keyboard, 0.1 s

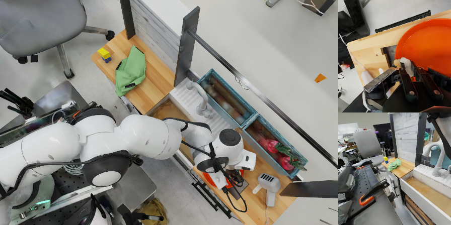R 265 1212 19, 20 92 -34, -46 40 80, 19. Camera 1368, 0 97 24, 100 0 0

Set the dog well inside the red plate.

> x19
